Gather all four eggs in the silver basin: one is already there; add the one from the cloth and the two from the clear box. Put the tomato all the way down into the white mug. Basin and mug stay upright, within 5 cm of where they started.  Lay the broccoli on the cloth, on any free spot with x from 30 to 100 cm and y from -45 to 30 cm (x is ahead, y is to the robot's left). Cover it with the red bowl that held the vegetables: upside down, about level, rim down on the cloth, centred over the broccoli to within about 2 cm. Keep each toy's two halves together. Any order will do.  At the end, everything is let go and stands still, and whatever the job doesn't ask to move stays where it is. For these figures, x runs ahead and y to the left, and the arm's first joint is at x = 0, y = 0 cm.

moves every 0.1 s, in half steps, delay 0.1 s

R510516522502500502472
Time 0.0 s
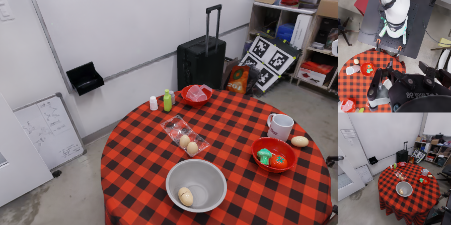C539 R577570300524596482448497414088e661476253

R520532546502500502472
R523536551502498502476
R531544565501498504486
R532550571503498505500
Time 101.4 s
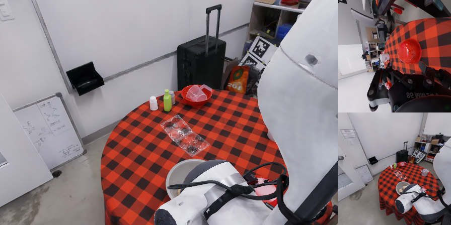C539 R550645339565556551456583465088e568504298

R496504499
R496502501
R496502501
hold
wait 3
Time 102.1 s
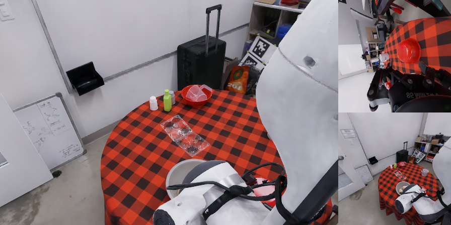C539 R549645339565556551456583465088e568504298

hold
hold
hold
hold
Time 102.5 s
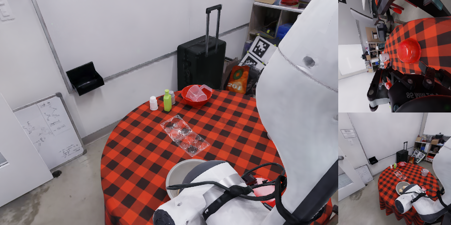C539 R549645339565556551456583465088e568505298

hold
hold
hold
hold
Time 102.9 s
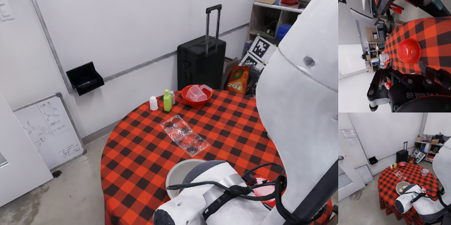C539 R549645339565556551456583465088e568505298

hold
hold
hold
hold
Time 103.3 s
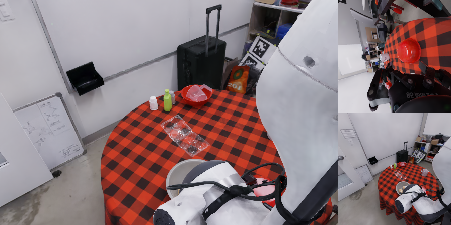C539 R549645339565556551456583465088e568505298

done
